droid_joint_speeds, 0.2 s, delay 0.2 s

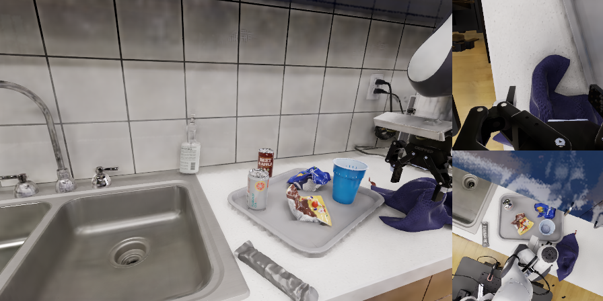R joints -32 4 8 -153 0 157 67, 387 -166 232, 1 1 -100, 100 -6 1, 86. Camera 99 401 473, 90 -32 -31, -33 -94 2

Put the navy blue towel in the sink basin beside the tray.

[0.01, 0.04, -0.01, -0.01, -0.02, 0.05, 0.01, 0.00]
